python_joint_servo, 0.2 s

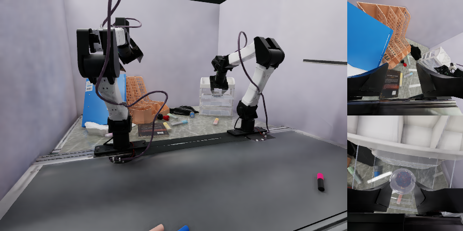R joints 4 68 52 -29 20 17, 319 -324 172, 70 -29 -65, -36 -93 2, 58. L joints -15 49 64 -31 -5 -34, 282 226 346, 94 -17 -28, 0 -86 52, 87. Camera -677 316 307, 92 -31 -24, -32 -95 0
right.servo_j([0.074, 1.184, 0.902, -0.510, 0.349, 0.304])
right.gripper.move(0.058)
left.servo_j([-0.270, 0.863, 1.109, -0.540, -0.084, -0.587])
left.gripper.move(0.087)

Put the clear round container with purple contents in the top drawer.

right.servo_j([0.071, 1.179, 0.906, -0.493, 0.322, 0.302])
right.gripper.move(0.044)
